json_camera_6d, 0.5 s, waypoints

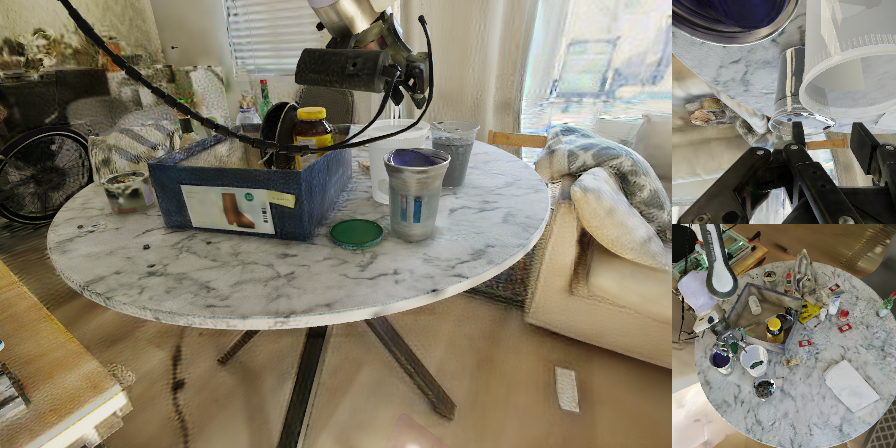R 117 -201 578, 53 38 76, -69 -33 65, 41. Camera 280, -5 -89 -46
{"arm": {"position": [0.117, -0.201, 0.578], "rotation": [-0.498, 0.862, -0.090, -0.687, -0.330, 0.647], "gripper": 0.041}}

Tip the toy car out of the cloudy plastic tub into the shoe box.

{"arm": {"position": [0.139, -0.194, 0.586], "rotation": [-0.458, 0.887, -0.052, -0.672, -0.307, 0.674], "gripper": 0.040}}
